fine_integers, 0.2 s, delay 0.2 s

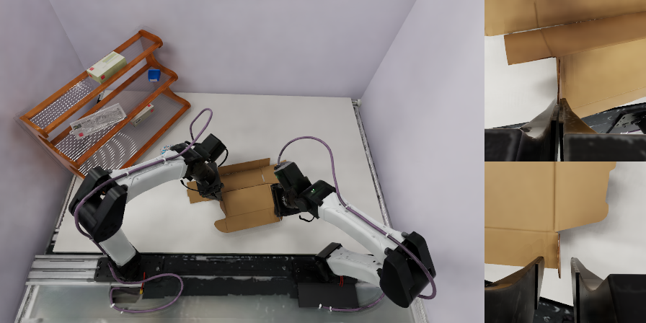R 179 -165 78, 38 21 -90, 27 -96 -11, 29. L 217 36 86, 12 -31 -94, 23 -91 33, 2. Camera -184 1 969, 52 -4 -85, 0 -100 5
17870,-16464,7789,-28906,-3707,-6200,2906,21677,3554,8568,27851,3575,1102,163

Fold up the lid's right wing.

18232,-16127,7888,-29903,-3627,-7153,0,21667,3541,8582,27839,3579,1077,0
